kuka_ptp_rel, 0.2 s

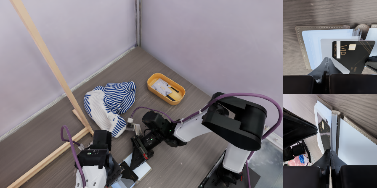R joints 15 105 33 28 -50 47, 272 -74 27, 24 86 -44, -2 -45 -89, 1. L joints -44 126 100 -59 1 -41, 283 -2 32, 4 -7 -100, -5 -100 7, 0. Camera 148 6 759, 38 -39 -84, -71 -70 0

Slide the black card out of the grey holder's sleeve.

R: PTP_REL {A1 0.02, A2 -0.12, A3 -0.28, A4 0.83, A5 -0.08, A6 0.63}
R: GRIP(13.9)
L: PTP_REL {A1 0.06, A2 -0.02, A3 -0.03, A4 0.02, A5 0.01, A6 0.06}
L: GRIP(0.4)
